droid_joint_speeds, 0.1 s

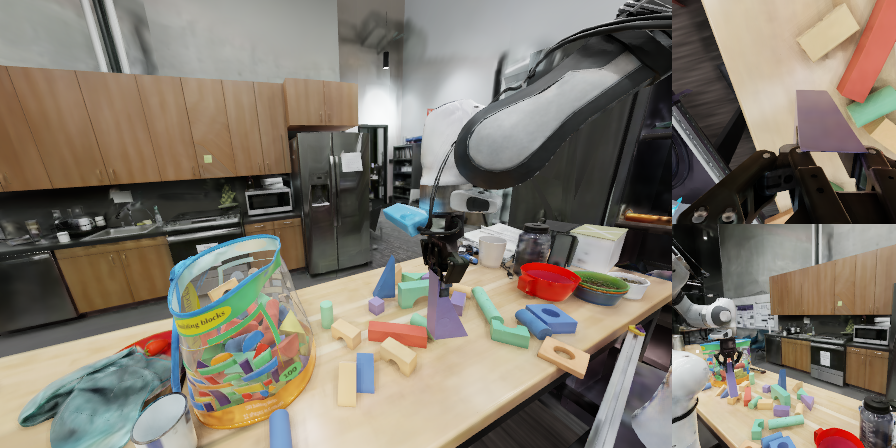R joints 2 -27 24 -155 15 129 134, 337 164 211, -2 2 -100, 86 -51 -2, 29. Camera 113 560 475, 80 -54 -27, -57 -82 -7

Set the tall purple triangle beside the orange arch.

[0.12, 0.02, 0.20, -0.08, 0.12, 0.11, 0.22, 1.00]
